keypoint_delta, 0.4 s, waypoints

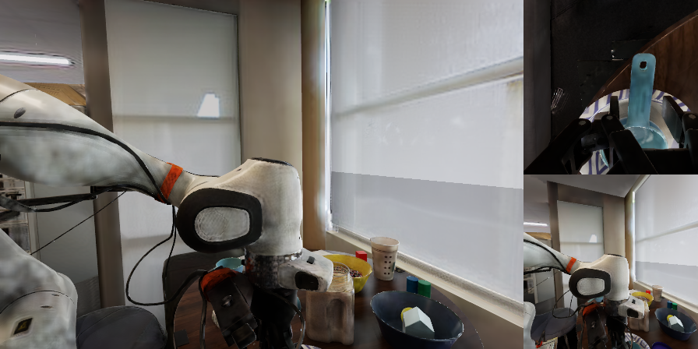R 15 351 380, 0 100 0, -40 0 92, 45. Camera 410, 0 7 100, 100 2 0

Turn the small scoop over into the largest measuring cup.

R500476509501500507502500498
